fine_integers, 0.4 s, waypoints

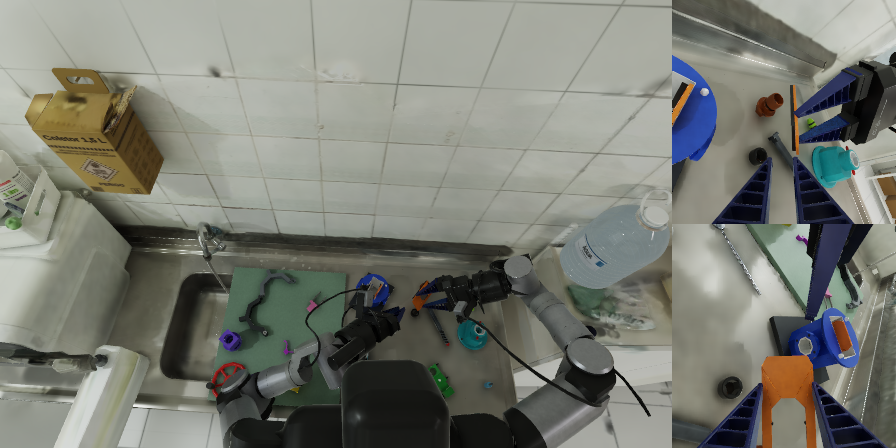R 379 -200 102, -9 86 -51, 60 45 66, 43. L 349 -128 121, 57 -71 -41, -33 -66 68, 20. Camera 58 50 1170, 48 0 -88, -2 -100 -1
37853,-20044,10204,-7132,-23333,-12836,4279,34944,-12757,12090,21059,-614,8901,1964

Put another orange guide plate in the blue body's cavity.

37850,-20049,10193,-7118,-23331,-12824,0,34472,-15264,11464,20728,-446,8477,2088
